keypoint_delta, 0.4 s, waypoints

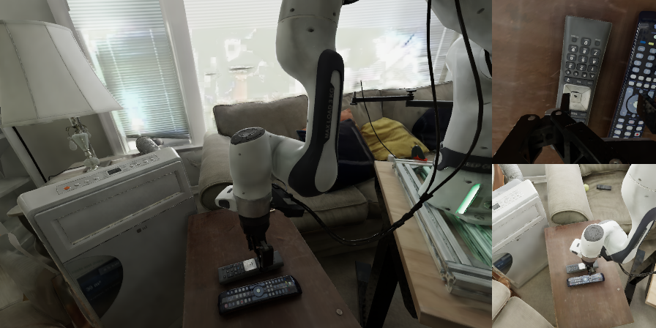R -6 454 372, 0 100 -1, 37 -1 -93, 65. Camera 529, -4 42 90, 100 8 0

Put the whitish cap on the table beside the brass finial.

R586475457484500451516501551
